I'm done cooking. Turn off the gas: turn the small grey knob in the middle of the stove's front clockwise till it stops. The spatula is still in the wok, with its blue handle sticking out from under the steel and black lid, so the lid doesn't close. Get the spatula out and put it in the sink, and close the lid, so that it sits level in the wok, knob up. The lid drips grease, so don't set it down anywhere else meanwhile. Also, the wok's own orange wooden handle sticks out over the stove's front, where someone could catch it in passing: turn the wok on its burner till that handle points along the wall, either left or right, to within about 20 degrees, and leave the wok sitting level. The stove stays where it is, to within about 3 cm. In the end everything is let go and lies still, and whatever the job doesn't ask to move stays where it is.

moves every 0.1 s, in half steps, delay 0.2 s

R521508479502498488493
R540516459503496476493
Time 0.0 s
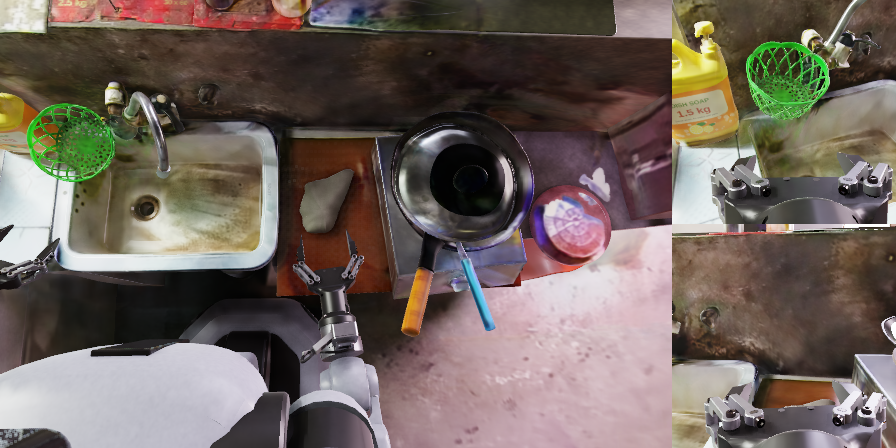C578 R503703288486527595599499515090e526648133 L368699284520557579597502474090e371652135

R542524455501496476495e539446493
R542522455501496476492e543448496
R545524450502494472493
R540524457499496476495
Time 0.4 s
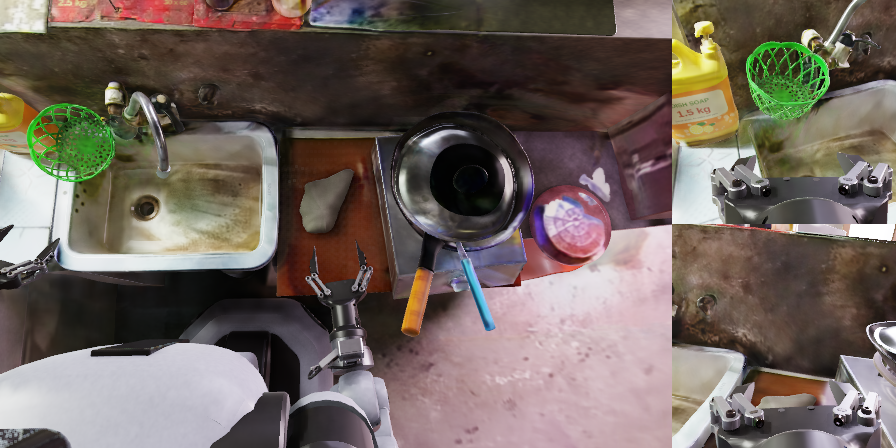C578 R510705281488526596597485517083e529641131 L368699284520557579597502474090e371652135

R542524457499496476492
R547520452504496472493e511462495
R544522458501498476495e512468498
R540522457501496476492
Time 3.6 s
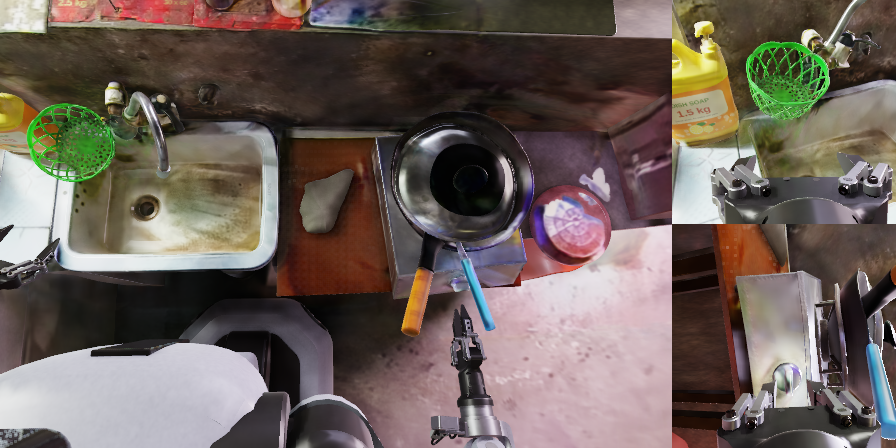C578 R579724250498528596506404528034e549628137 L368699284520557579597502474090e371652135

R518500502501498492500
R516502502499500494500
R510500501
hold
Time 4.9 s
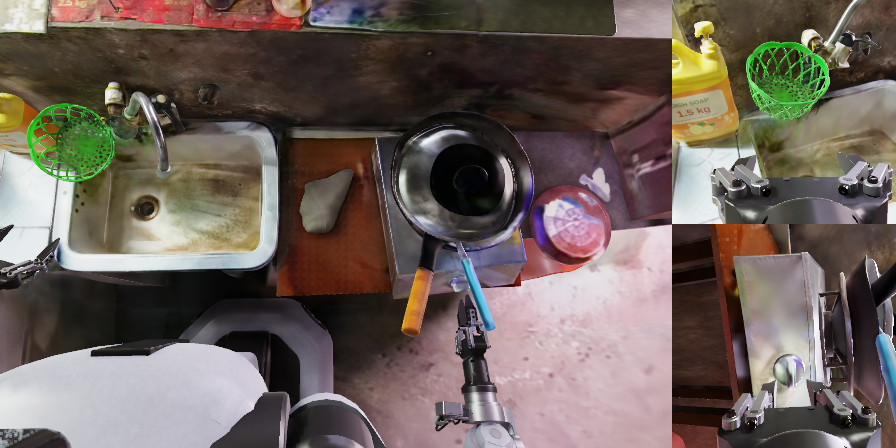C578 R583727256500528596506404528034e551633140 L368699284520557579597502474090e371652135

R496506516
R499506510499500504500
R499506510
R498506512
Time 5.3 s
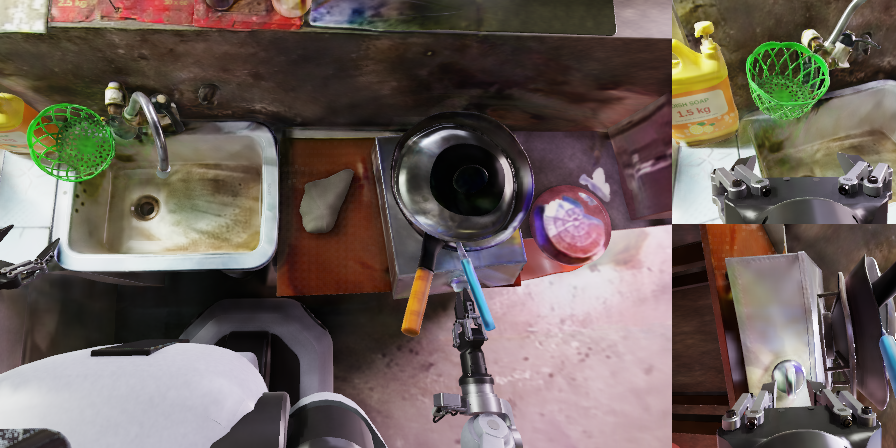C578 R582728260499527596509404527034e552635141 L368699284520557579597502474090e371652135

R498504512
R499502506500500500494
R500502502500500500494
R500502500500500500487
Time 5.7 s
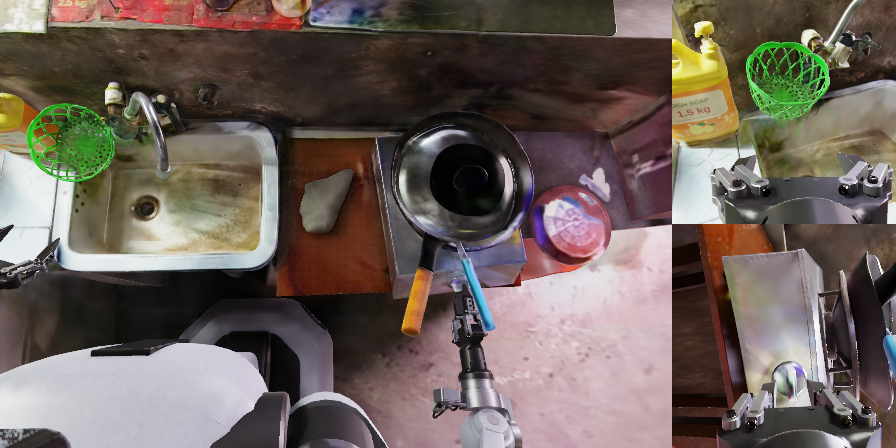C578 R582728262499528596510404528034e553636142 L368699284520557579597502474090e371652135

R500502500500500500487
R500502500500500500487
R500500500500500500488
R500500500500500500490
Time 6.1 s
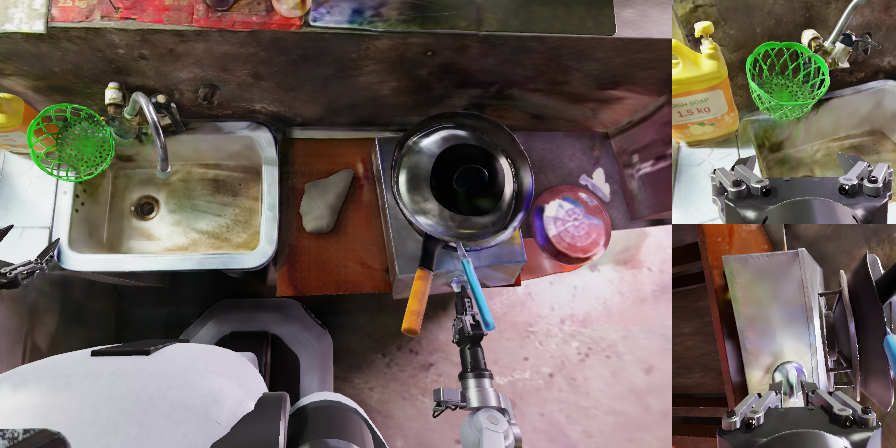C578 R582729262499528596510404528019e553636142 L368699284520557579597502474090e371652135

R500500500500500500493
R500500500500500500493
R500500500500500500495
R500500500500500500495
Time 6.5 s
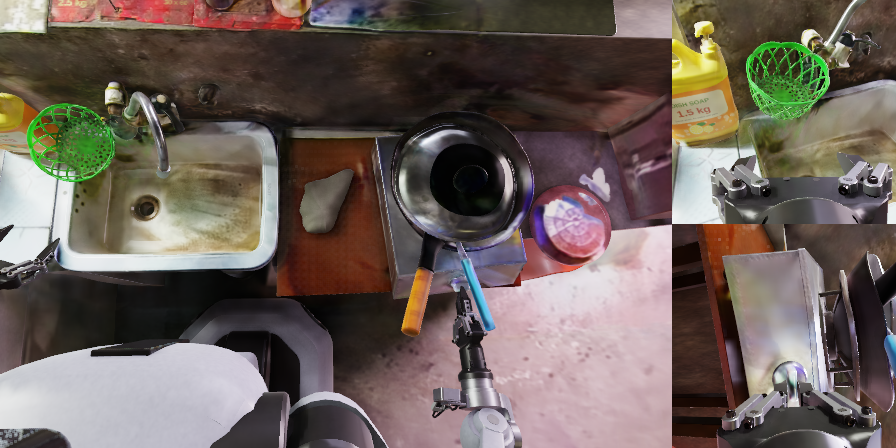C578 R582729262499528596510404528011e553636142 L368699284520557579597502474090e371652135

R500500500499510534504
R500500500500520571500
R500500500500524587500
R500502500498526591500e552464531
R500504500498526591500e565456543
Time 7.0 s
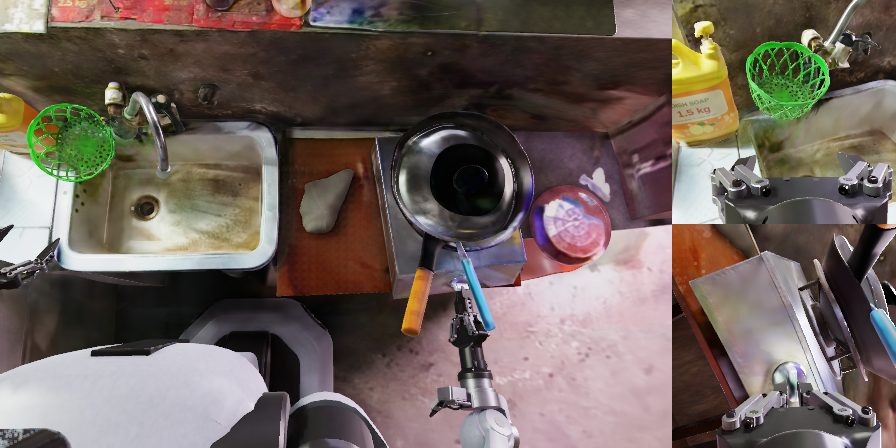C578 R582728262499527596545414524012e555635143 L368699284520557579597502474090e371652135

R500504498497526593500
R498504498497524593500
R500502498499524593500
R500502498499522581500
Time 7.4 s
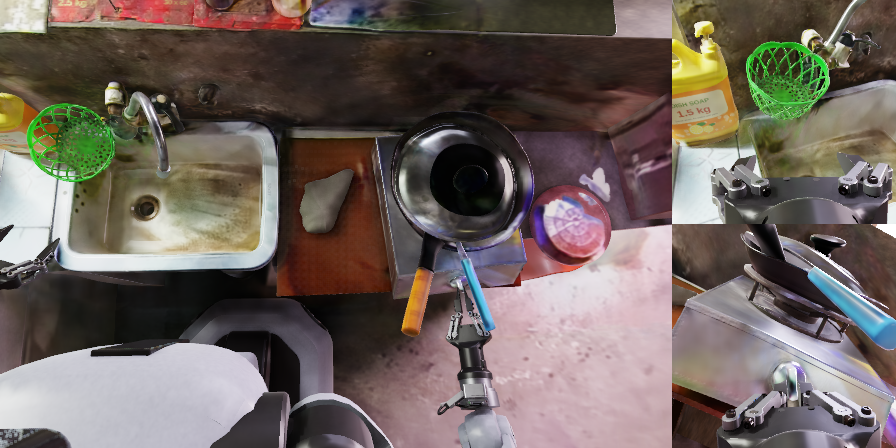C578 R582728262500527596592461511012e562630148 L368699284520557579597502474090e371652135

R498504498498520570500
R498504498499510538500e471520478
R498504498499502508500e462526471
hold
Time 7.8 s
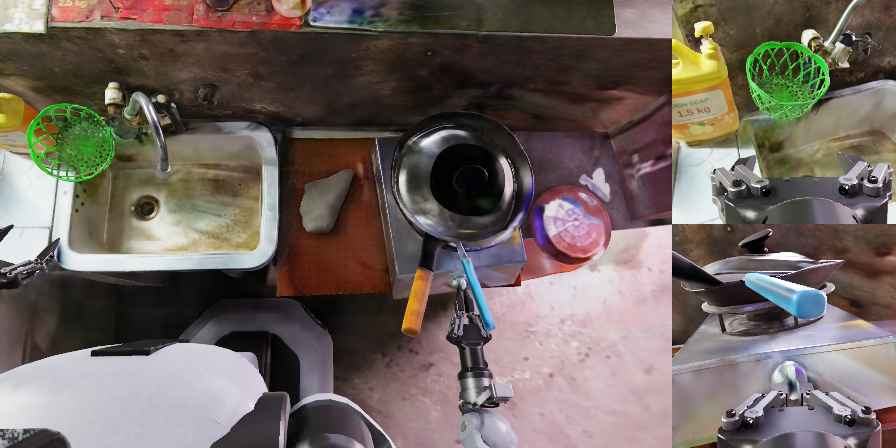C578 R582728262499527596599511498012e565629150 L368699284520557579597502474090e371652135

hold
R500504498
R500504498
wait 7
R498502498498500502521
R498502498498500502521
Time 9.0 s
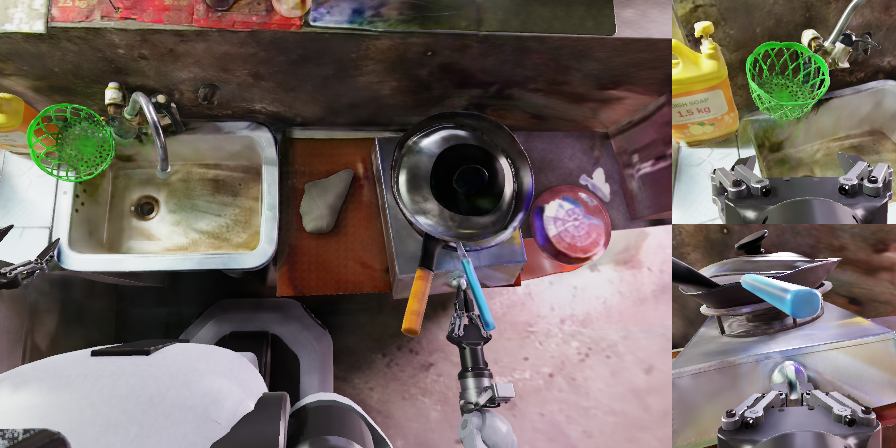C578 R582728262499527596599513497012e561632147 L368699284520557579597502474090e371652135

R500500498500500500516
hold
hold
hold
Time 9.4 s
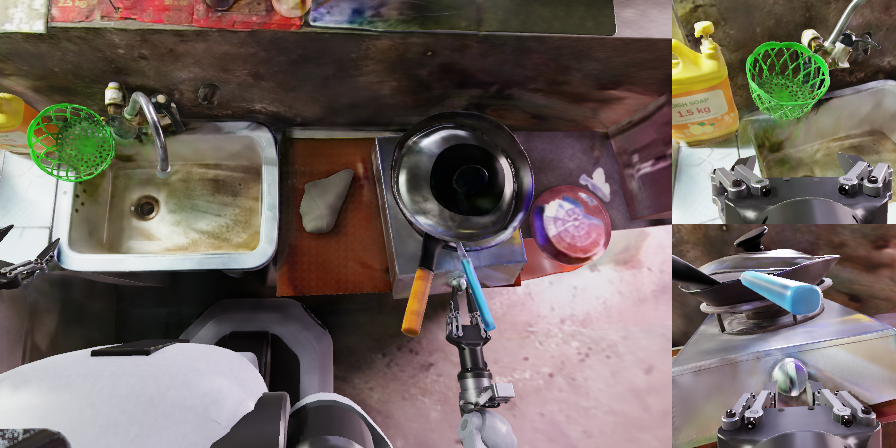C578 R581729262499528596599513497032e560631147 L368699284520557579597502474090e371652135

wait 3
R494490473499502504500
R489480444499502506500
R489484444499502506500e444492454
R479480465497506520500e434498451
R467470477498510532500
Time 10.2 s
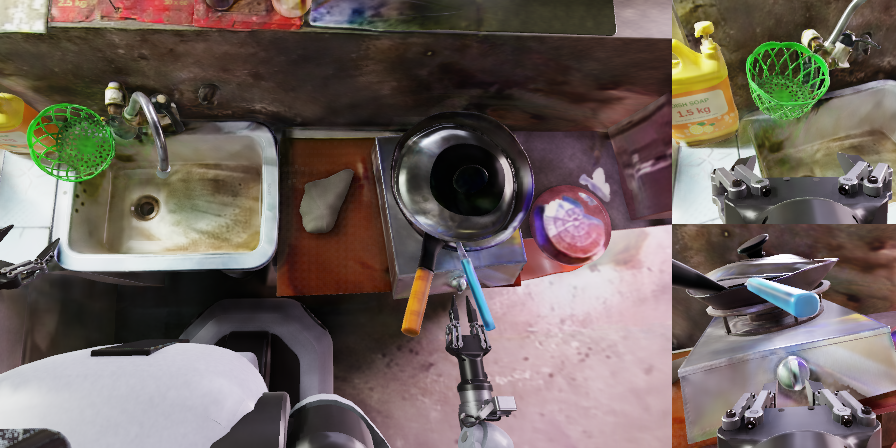C578 R580726255499528596599516497032e558628143 L368699284520557579597502474090e371652135

R454464482497508536505
R452470479495508536505e463466473
R454468484497508538506e463466475
R459464486497510538500
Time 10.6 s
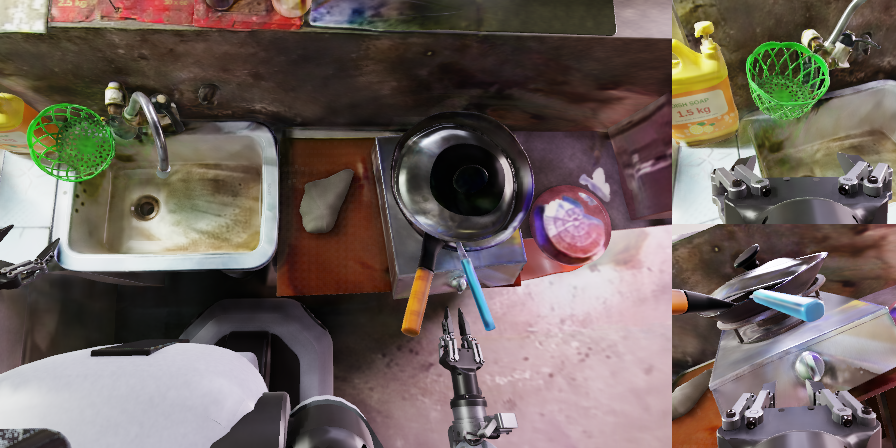C578 R573721249498530595592538490034e549623136 L368699284520557579597502474090e371652135

R461464489495510536505
R463464489495510536500
R469460492497508538506
R473458494497508538500
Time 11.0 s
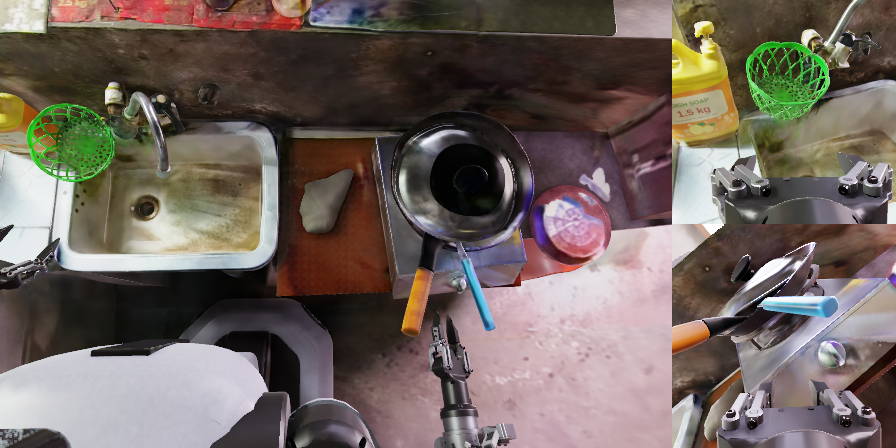C578 R565715246497532595577561482040e543615133 L368699284520557579597502474090e371652135

R476458495495508536506
R476456497495508536500e467466487
R482456500497508536507e460474484
R488452502497510536506
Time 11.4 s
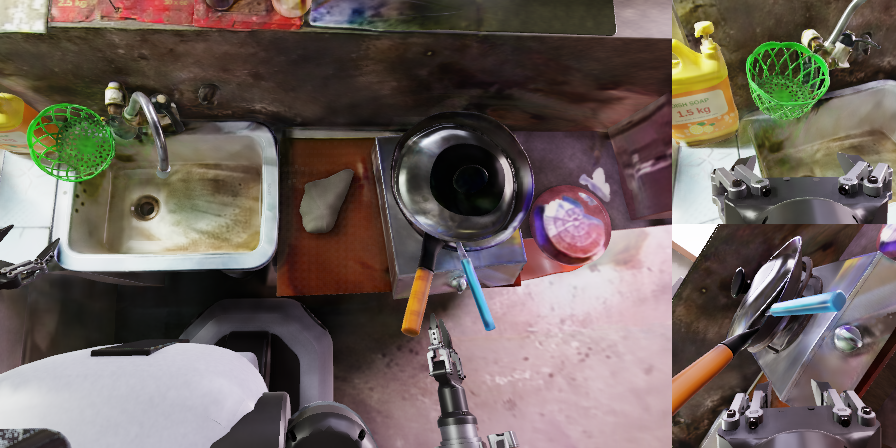C578 R560706245494534594556579475046e541606132 L368699284520557579597502474090e371652135

R487452504497510536508
R486454502495510536505e463472491
R486456502495508538507e454482486
R489450505497508536505
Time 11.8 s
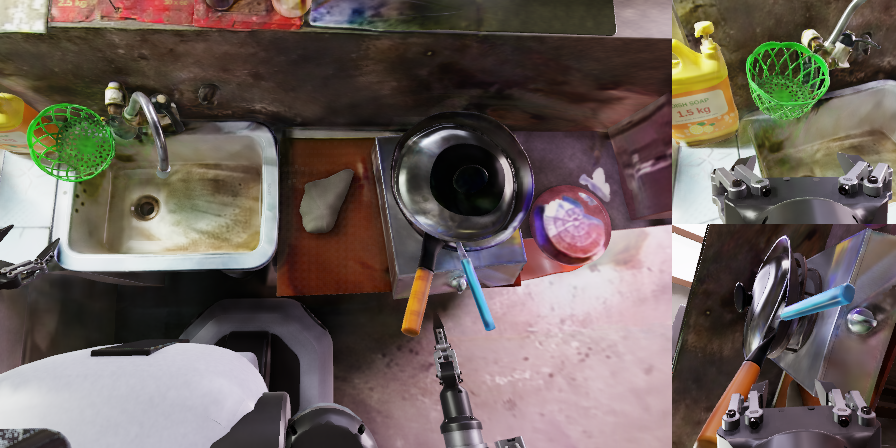C578 R557697245492534594530590470055e536599130 L368699284520557579597502474090e371652135

R487452504495508536508
R486454500493508535506e485454506
R490474501497504520500e486478502
R496492499
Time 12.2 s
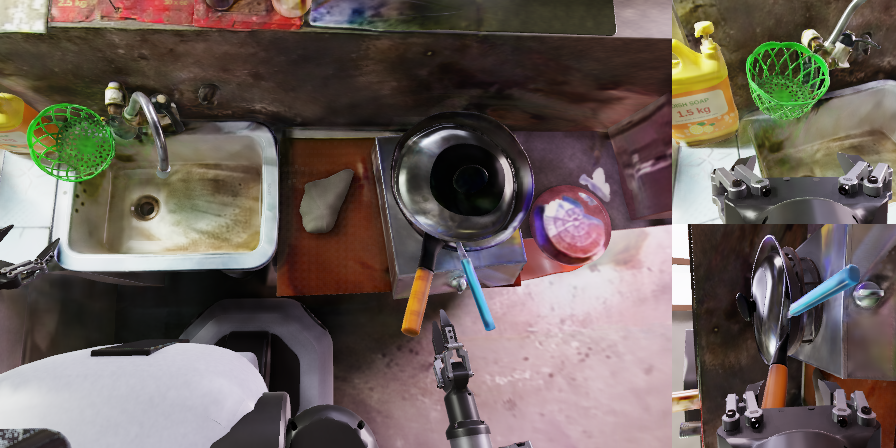C578 R555687246489534593501594466063e531593130 L368699284520557579597502474090e371652135

hold
hold
hold
hold
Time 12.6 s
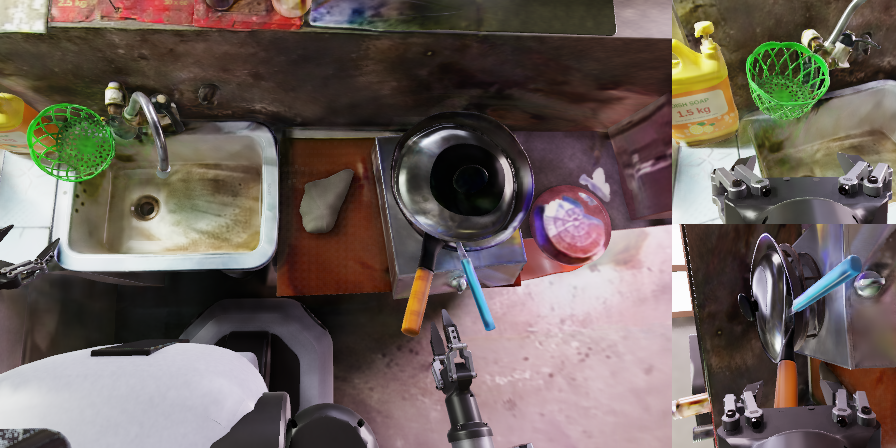C578 R554685246488534593496594465065e529591130 L368699284520557579597502474090e371652135

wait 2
R485504518498498500495
R471508536498496500495
R461506547500494500492
R462506545502496500494e501538490
R469504534e491538489
R480500526
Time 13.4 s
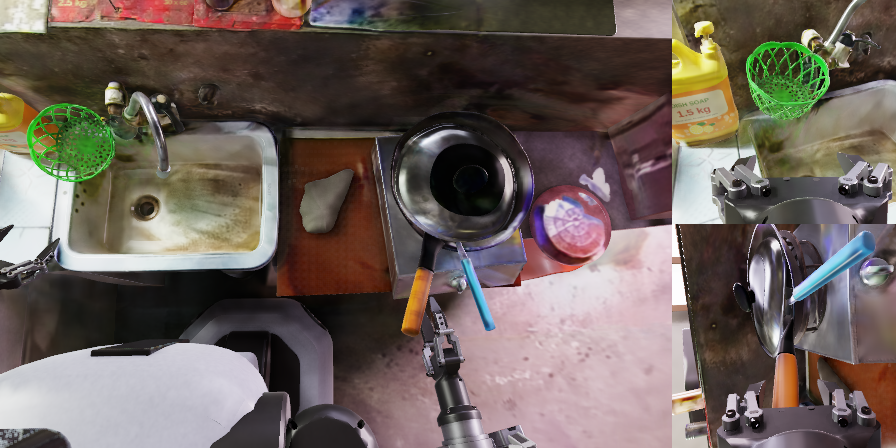C578 R549687252486536592498593464058e531593130 L368699284520557579597502474090e371652135

R490500513500500500460
R495500505500500500460
R498500502500500500470
R500502500498500500487
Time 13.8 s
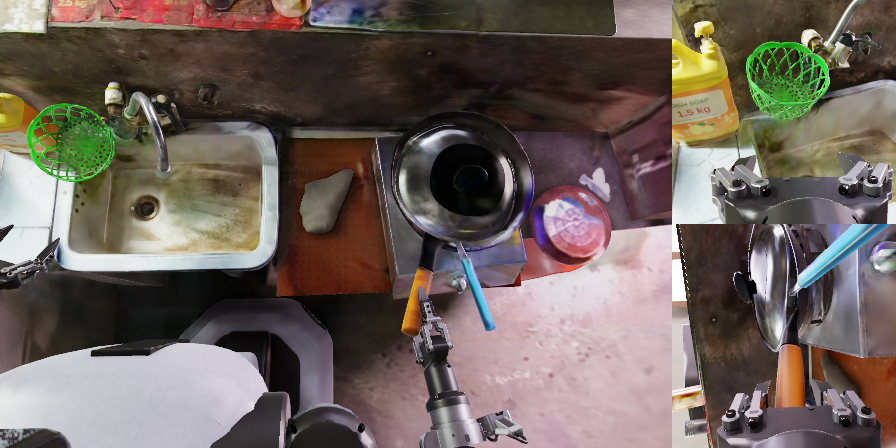C578 R546687257486534593498594465037e531597129 L368699284520557579597502474090e371652135

R500504498498500500487
R500506498498500500488
R485504506499498504490
R468504514499496508490
R450504525501494510490
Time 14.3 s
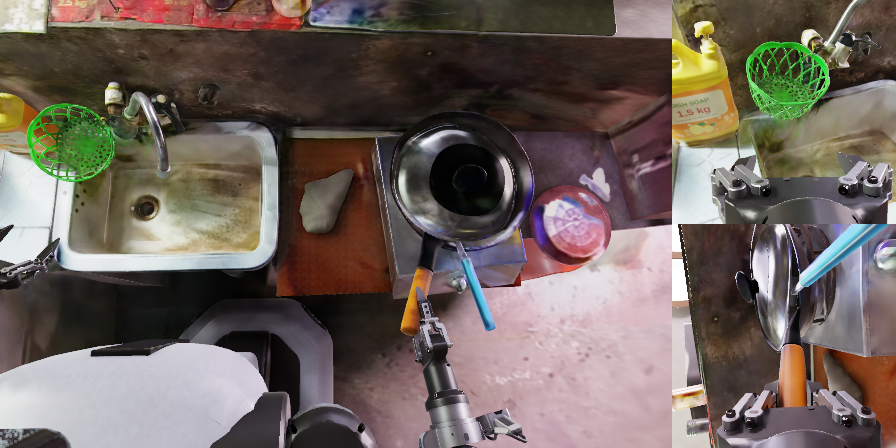C578 R545686257485534593498594465029e531598129 L368699284520557579597502474090e371652135

R439502530500492512490e510532497
R436500538502492512490e510540497
R435496544504494513490
R455496532503496508490
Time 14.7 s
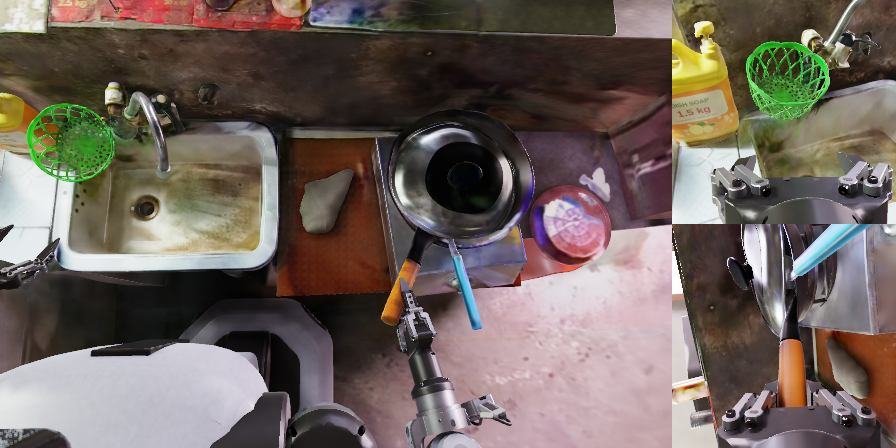C578 R538687261481533592493593465029e533601129 L368699284520557579597502474090e371652135

R457496534503498508490
R448498543505498511490
R457496534505496509490
R463496537505498507490
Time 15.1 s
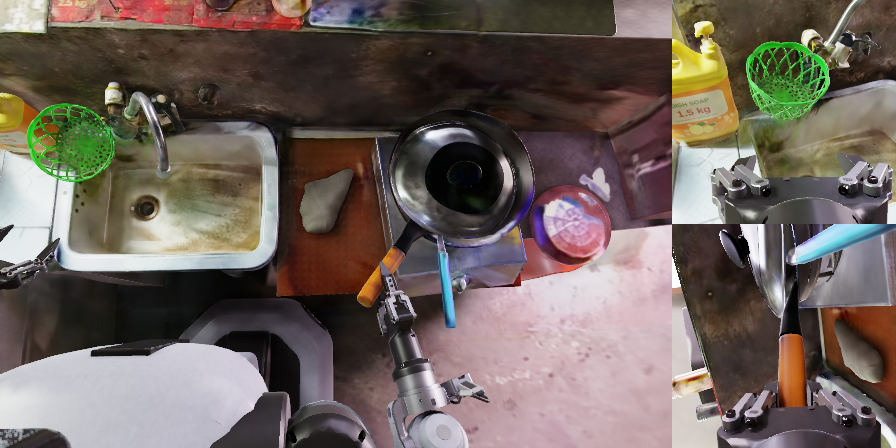C578 R527687269477529593487593467029e536609129 L368699284520557579597502474090e371652135

R457496551505502509490
R464494540503502506490
R466494540505502507490
R462496553507502507490
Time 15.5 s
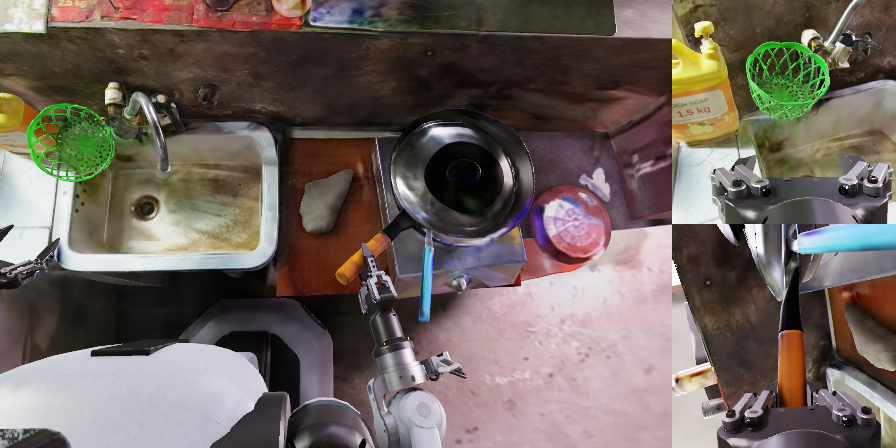C578 R520687278476526594482594470028e540620131 L368699284520557579597502474090e371652135

R470496542505502507490
R476494545505504505490e496568514
R472496559505506507490e493588523
R480494546505506505490
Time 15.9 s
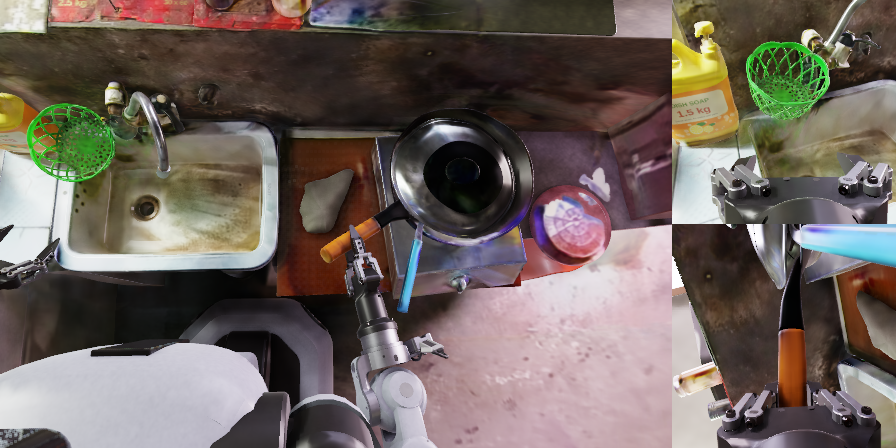C578 R514687286477522595478594473028e542632134 L368699284520557579597502474090e371652135

R482496546505508505490
R480498560505510505490
R486498546503508505490
R490498547503510505490
